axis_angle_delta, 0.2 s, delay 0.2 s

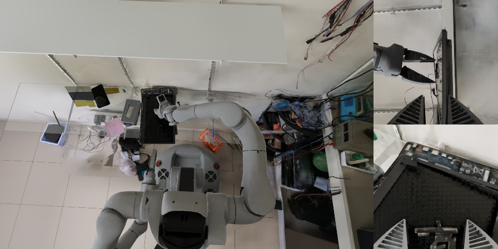R 552 179 58, 46 29 -84, 49 -87 -3, 77. L 271 198 40, 100 -6 0, 0 4 -100, 30. Camera 35 -5 1269, 32 2 -95, 5 -100 0

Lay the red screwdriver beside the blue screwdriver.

right position: -0.7 -0.3 0.6; rotation: -0.16 0.31 0.94 0.2; gripper: 7.8
left position: 0.0 0.0 0.0; rotation: -0.63 0.42 0.65 0.1; gripper: 3.2
